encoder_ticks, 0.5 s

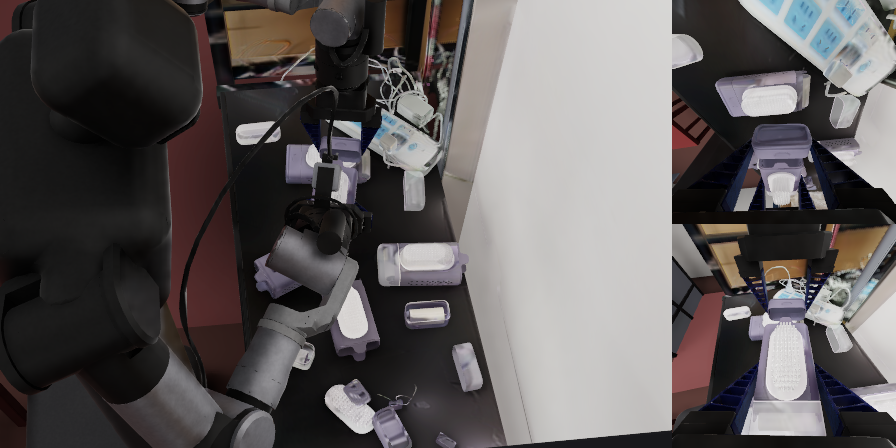R joints -28 -18 46 -102 -43 51 -113, 315 152 110, 21 80 -57, 97 -26 0, 75. L joints -34 62 -29 -95 78 84 -14, 348 266 109, -3 -20 -98, 97 -25 2, 75. Camera 196 -628 1325, 8 52 -85, 99 -16 0
1726,1849,2569,888,1559,2628,758,75,1659,2752,1713,963,2939,3000,1889,75

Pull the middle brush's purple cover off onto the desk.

1726,1848,2569,888,1559,2627,758,35,1775,2826,1752,833,2946,2954,1830,34
